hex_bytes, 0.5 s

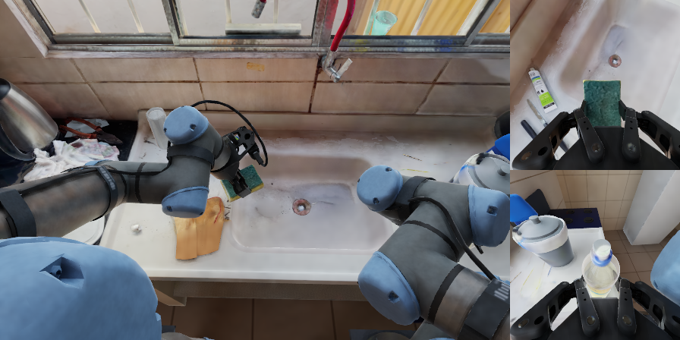R 437 604 198, 76 64 -8, -10 -1 -99, 54. L -35 670 385, 31 94 16, 45 0 -89, 63. Camera 846, 0 85 53, 100 0 0

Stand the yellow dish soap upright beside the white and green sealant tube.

8047FF7FB8077F3809DA59A3B0FBC7800800800BBE
